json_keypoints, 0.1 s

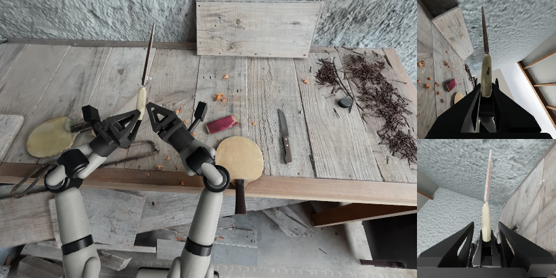R 658 -36 184, 66 71 24, 34 0 -94, 48. L 644 6 177, 67 -70 24, -34 0 94, 22. Base. Camera 334 -206 624, 48 4 -88, 5 -100 -2
{"right": {"points": [578.7, -121.3, 154.6, 646.7, -36.2, 215.3, 669.8, -36.2, 151.8]}, "left": {"points": [562.9, 90.1, 148.6, 636.6, 6.1, 197.0, 650.5, 6.1, 157.9]}, "base": [0.0, 0.0, 0.000]}

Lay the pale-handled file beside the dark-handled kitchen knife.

{"right": {"points": [587.4, -112.4, 153.6, 656.3, -27.5, 213.5, 678.8, -27.7, 149.5]}, "left": {"points": [562.8, 89.6, 148.8, 639.0, 5.6, 190.1, 647.9, 5.5, 165.2]}}
